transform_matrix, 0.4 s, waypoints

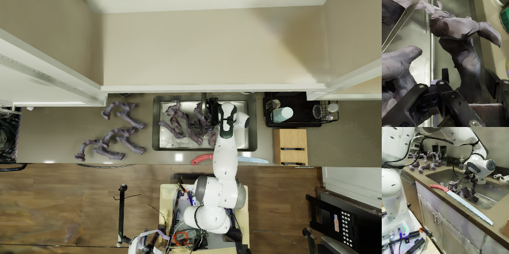R 698 24 -6, 44 67 -59, 80 1 60, 49. Camera 420 54 1150, 9 6 -99, 5 -100 -6
matrix: -0.414 0.797 0.439 0.698 0.739 0.012 0.673 0.024 0.532 0.603 -0.595 -0.006; gripper: 0.049

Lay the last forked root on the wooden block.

matrix: -0.414 0.791 0.450 0.707 0.743 0.008 0.669 0.024 0.525 0.612 -0.591 -0.010; gripper: 0.000
